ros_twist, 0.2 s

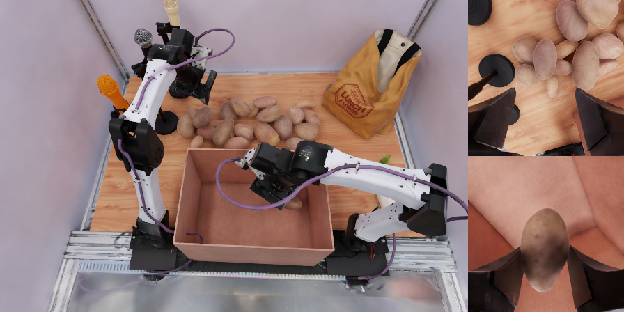R 93 -63 177, 17 26 -95, 85 -52 1, 57. L 436 203 203, 40 -18 -90, -42 -91 0, 84. Camera -200 15 947, 48 6 -88, 3 -100 -5

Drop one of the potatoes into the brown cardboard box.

right_twist: {linear: {x: -0.003, y: 0.000, z: -0.001}, angular: {x: -0.01, y: 0.01, z: 0.00}}
right_gripper: {position: 0.016}
left_twist: {linear: {x: 0.002, y: 0.001, z: -0.001}, angular: {x: 0.00, y: 0.00, z: -0.01}}
left_gripper: {position: 0.083}
